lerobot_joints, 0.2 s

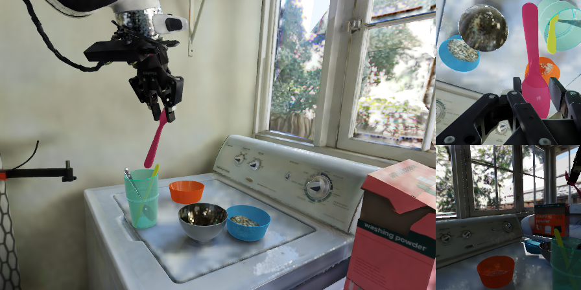R joints -3 -29 7 -130 14 122 -28, 488 77 304, 34 17 -92, -44 90 0, 33. Camera 260 -485 348, 55 82 -17, 83 -55 6
{"j1.pos": -2.7, "j2.pos": -29.3, "j3.pos": 6.7, "j4.pos": -130.2, "j5.pos": 13.9, "j6.pos": 122.1, "j7.pos": -28.0, "grip.pos": 39}

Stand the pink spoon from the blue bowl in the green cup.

{"j1.pos": -3.3, "j2.pos": -31.7, "j3.pos": 7.9, "j4.pos": -132.1, "j5.pos": 13.5, "j6.pos": 122.4, "j7.pos": -24.3, "grip.pos": 0}
